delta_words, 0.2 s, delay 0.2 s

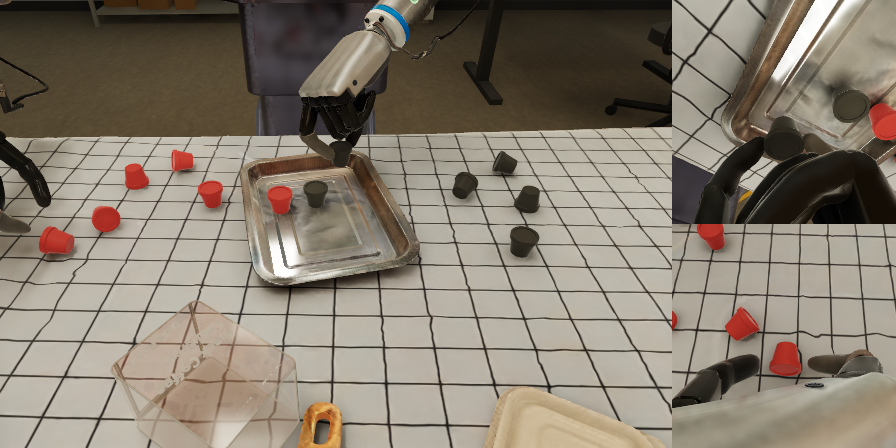R -322 311 410, 65 76 2, 2 1 -100, 38, tips 0 94 120, -10 128 143, -23 81 103, -33 82 79, -50 83 72. L 8 307 550, -18 97 18, -72 -1 -70, 29, tips 15 93 117, 37 118 140, 35 78 87, 45 82 71, 57 85 57. Camera 362, 0 62 79, 100 -1 0

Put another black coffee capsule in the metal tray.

R right 5 down 10 near 1 tipnear 1 cw 5 tipright 6 open 7t500500500i500500500 L right 2 down 29 away 2 tipaway 0 open 7t500500500
